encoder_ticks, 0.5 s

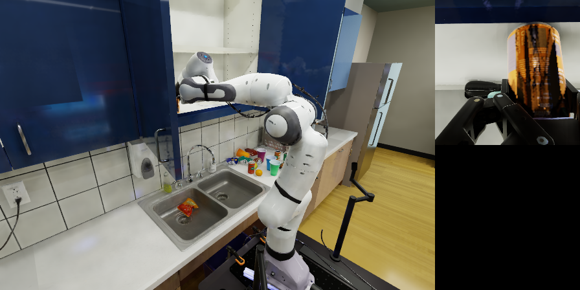R joints -3 -12 7 -103 -4 144 4, 667 56 708, 79 1 -62, -1 100 0, 59. Camera -299 621 907, 68 -62 -38, -67 -74 0
2017,1914,2133,870,2004,3686,2097,59

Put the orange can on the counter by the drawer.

2017,1924,2134,921,2003,3645,2096,19
